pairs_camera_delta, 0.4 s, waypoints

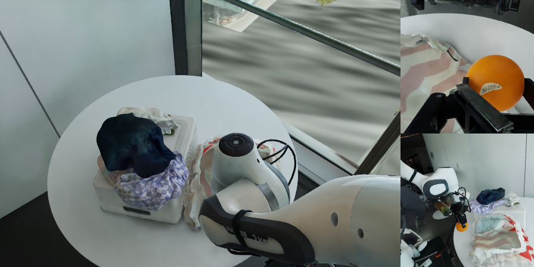R 69 241 827, 1 65 76, -81 45 -37, 68. Camera 969, 0 -65 -76

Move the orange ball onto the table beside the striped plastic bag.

position x=+4 y=+70 z=+49 rotation rx=-0.4 ry=+3.5 rz=+4.8 grip=-40
